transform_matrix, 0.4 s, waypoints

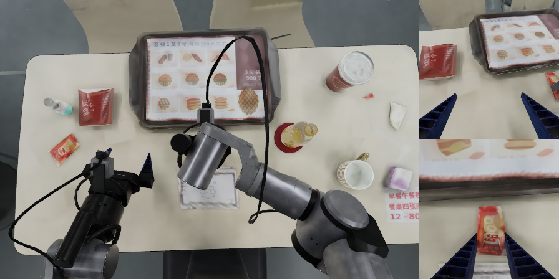R 357 8 14, 18 0 -98, 2 -100 0, 42. L 335 214 106, 79 -13 -60, -13 -99 5, 103. Camera 299 2 860, 10 0 -100, 0 -100 0
right matrix: 0.983 0.016 0.181 0.357 0.016 -1.000 0.002 0.008 0.181 0.001 -0.983 0.014; gripper: 0.042
left matrix: 0.601 -0.132 0.788 0.335 -0.043 -0.990 -0.133 0.214 0.798 0.046 -0.601 0.106; gripper: 0.103

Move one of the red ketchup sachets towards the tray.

right matrix: 0.984 0.010 0.176 0.358 0.009 -1.000 0.006 0.007 0.176 -0.004 -0.984 0.013; gripper: 0.057
left gripper: 0.066
